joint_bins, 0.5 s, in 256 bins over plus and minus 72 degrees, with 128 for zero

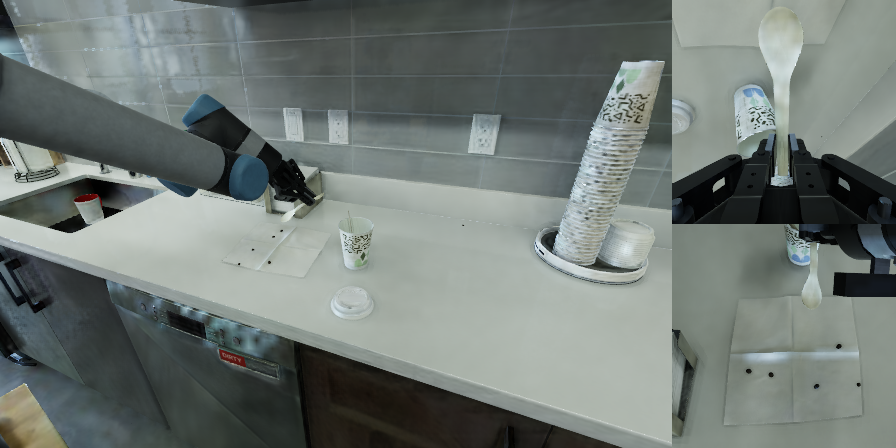R joints -191 -75 107 -158 -117 240, 644 -103 180, 42 -55 -72, 91 27 32, 11. Camera 12 -457 488, 81 36 -47, 39 -92 -3

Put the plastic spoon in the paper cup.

119 130 136 88 138 83 1
